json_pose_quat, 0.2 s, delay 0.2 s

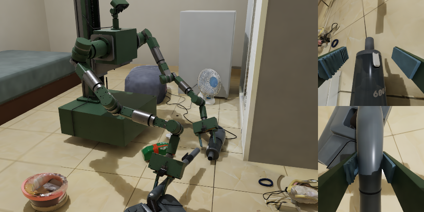R 675 -666 147, -9 -54 -84, -99 8 6, 38. L 741 -57 104, 36 -63 -69, -90 -4 -43, 86. Base. Camera 1083 -1607 918, -37 86 -34, 92 40 0
{"right": {"position": [0.675, -0.666, 0.147], "rotation": [0.226, 0.655, -0.700, 0.171], "gripper": 0.038}, "left": {"position": [0.741, -0.057, 0.104], "rotation": [0.085, 0.610, -0.686, 0.387], "gripper": 0.086}, "base": [0.000, 0.000, 0.000]}

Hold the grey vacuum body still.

{"right": {"position": [0.683, -0.657, 0.131], "rotation": [0.222, 0.659, -0.698, 0.170], "gripper": 0.018}, "left": {"position": [0.753, -0.058, 0.095], "rotation": [0.087, 0.606, -0.687, 0.391]}}
